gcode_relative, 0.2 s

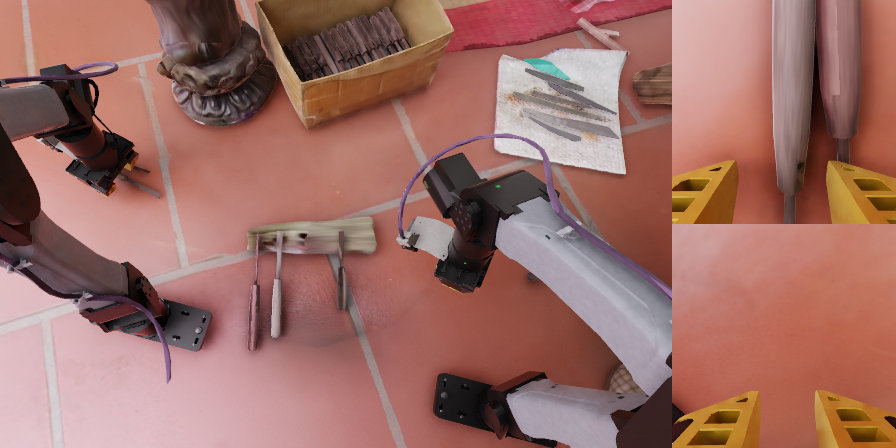R 196 -190 92, -1 -18 -98, 97 -25 3, 24. L 239 476 20, 3 15 -99, 98 -22 0, 42. Camera -5 -6 709, 35 5 -94, 24 -97 3

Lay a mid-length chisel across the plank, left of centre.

T1 G91 G1 X12.1 Y-31.5 Z-0.1 A2.2 B-1.0 C-21.5 S22.8
T2 G91 G1 X-0.1 Y-0.3 Z-2.3 A0.0 B0.0 C0.0 S42.4
